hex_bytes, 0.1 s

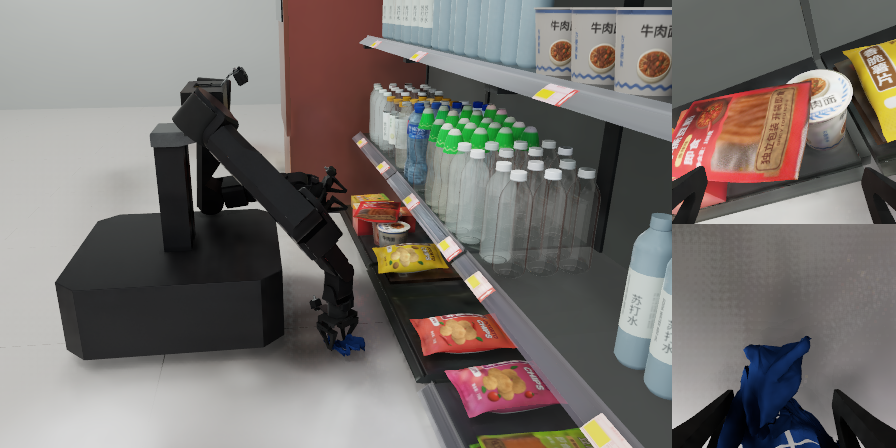R 4 902 1482, -1 100 0, 70 1 71, 61. L 28 640 2014, 91 38 13, 0 33 -94, 99. Camera 858, 0 34 94, 100 0 0

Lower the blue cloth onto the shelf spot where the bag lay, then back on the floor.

8087FD8238008008006B3800800800800800800034
